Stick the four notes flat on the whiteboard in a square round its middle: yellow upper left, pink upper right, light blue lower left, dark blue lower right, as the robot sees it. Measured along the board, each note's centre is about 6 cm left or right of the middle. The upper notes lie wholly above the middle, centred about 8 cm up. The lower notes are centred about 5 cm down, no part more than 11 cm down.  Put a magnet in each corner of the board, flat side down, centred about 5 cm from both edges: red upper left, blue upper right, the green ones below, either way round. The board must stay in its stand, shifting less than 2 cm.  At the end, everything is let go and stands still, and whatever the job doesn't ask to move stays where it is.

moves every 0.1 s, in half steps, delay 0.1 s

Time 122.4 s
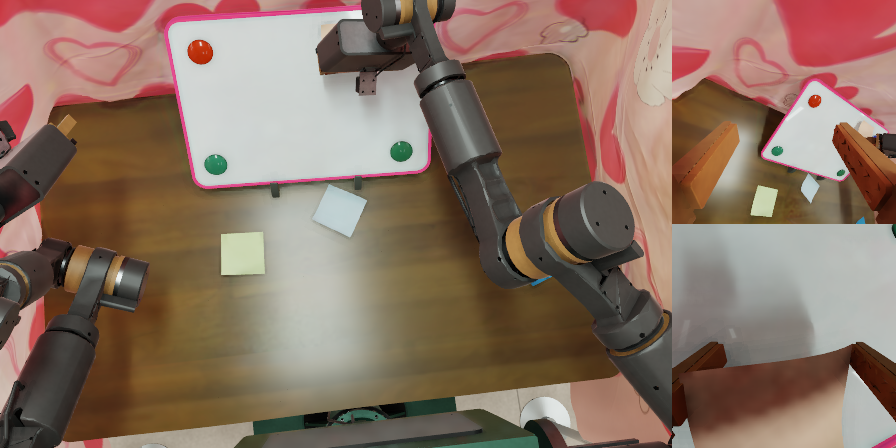C580 R503738352465593510407467483069e548661271 L412692312511565575582451531053e408721272

R500500500
hold
hold
R500500500500500500514
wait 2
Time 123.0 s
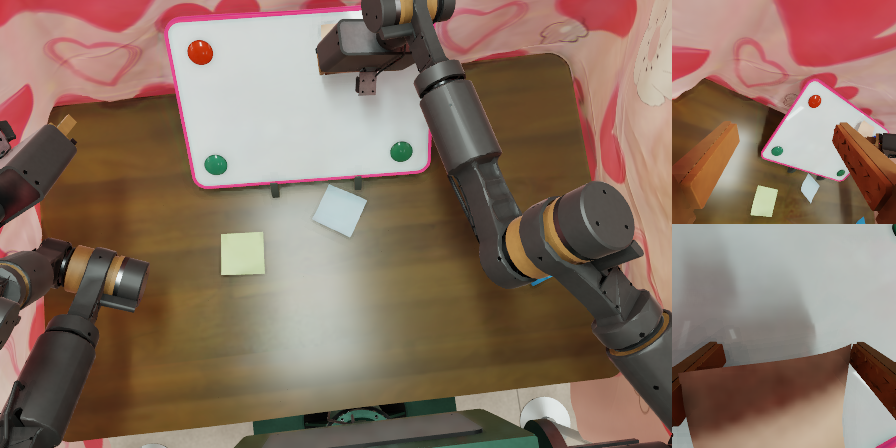C580 R503738352465593510407467483073e548661271 L412692312511565575582451531053e408721272

hold
hold
hold
hold
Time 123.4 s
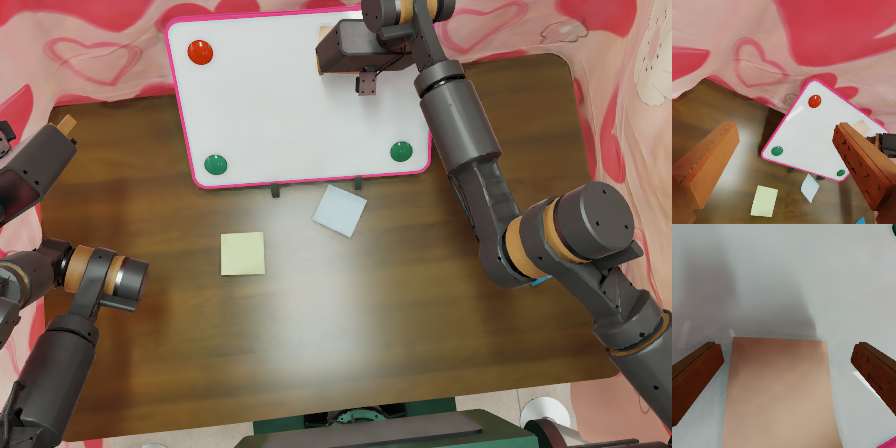C580 R503738352465593510407467483073e548660271 L412692312511565575582451531053e408721272

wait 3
R500494496
R501488492
R501460474
R503436456
R503460474
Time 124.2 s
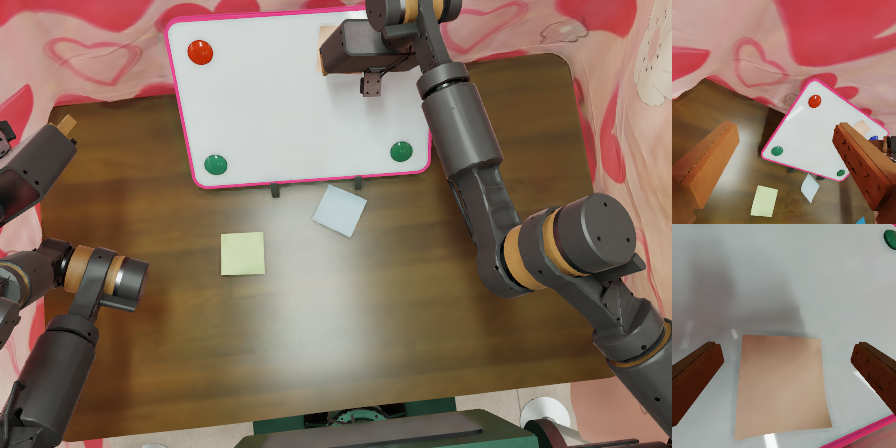C580 R505730348465593510407467483073e546657267 L412692312511565575582451531053e408721272

R498488496
hold
hold
R496498502500504504500e500498498
R485494506498516514500e499492494
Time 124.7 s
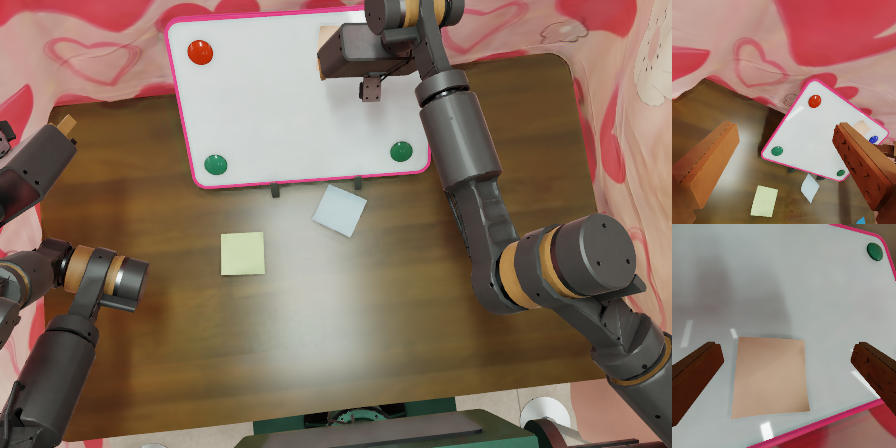C580 R504729347464593511407466484073e545653263 L412692312511565575582451531053e408721272

R471490511495534528500e495486487
R464486516489550539500e494480481
R467482522487564547500e495474477
R473480527480576552500e493470471
